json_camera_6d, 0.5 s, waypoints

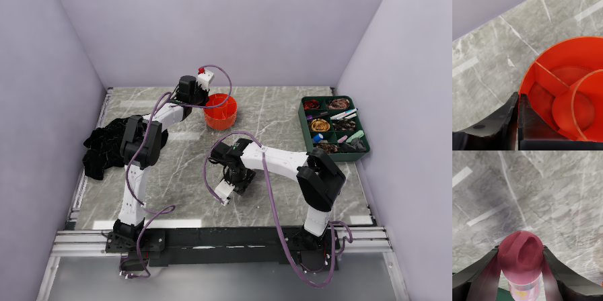R 61 105 962, 2 51 86, -85 -45 28, 41. L -83 -234 1126, 47 -43 77, 84 48 -24, 4. Camera 956, 2 -50 -86
{"right": {"position": [0.061, 0.105, 0.962], "rotation": [-0.532, 0.732, -0.427, -0.847, -0.450, 0.284], "gripper": 0.041}, "left": {"position": [-0.083, -0.234, 1.126], "rotation": [0.266, -0.762, -0.591, 0.840, 0.484, -0.245], "gripper": 0.004}}

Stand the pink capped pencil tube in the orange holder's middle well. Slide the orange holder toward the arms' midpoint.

{"right": {"position": [0.057, 0.098, 0.955], "rotation": [-0.532, 0.732, -0.426, -0.847, -0.464, 0.259], "gripper": 0.000}, "left": {"position": [-0.081, -0.234, 1.127], "rotation": [0.256, -0.778, -0.575, 0.850, 0.464, -0.249], "gripper": 0.000}}
